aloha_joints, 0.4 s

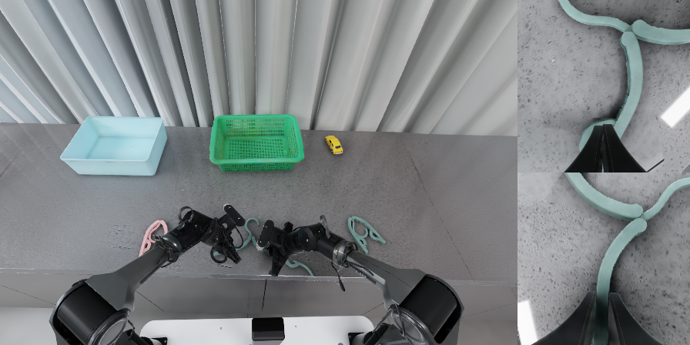R joints 37 93 -54 26 35 -51, 254 -38 16, 18 43 -89, 93 -36 2, 10. L joints -36 92 -60 -7 49 18, 271 94 37, 18 -22 -96, -74 -67 1, 0. Camera -47 16 788, 63 -3 -78, -2 -100 2
[-0.621, 1.600, -1.052, -0.128, 0.849, 0.318, 0.00, 0.647, 1.626, -0.935, 0.460, 0.612, -0.883, 0.10]

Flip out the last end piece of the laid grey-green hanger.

[-0.626, 1.644, -1.021, -0.134, 0.781, 0.322, 0.00, 0.647, 1.626, -0.935, 0.457, 0.610, -0.883, 0.00]
